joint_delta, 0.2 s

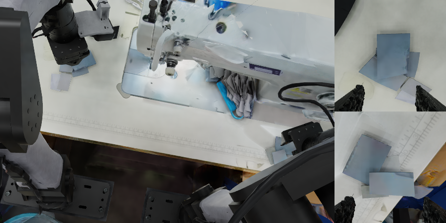R joints -51 89 52 -53 0 10, 154 -333 53, 0 0 -100, -88 -47 0, 67. L joints 8 99 64 -55 -1 64, 293 185 55, 0 0 -100, -83 -55 0, 52. Camera -3 -2 708, 30 -7 -95, 17 -98 12

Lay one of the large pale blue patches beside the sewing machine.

R498497499499499458480 L500500500500500500499
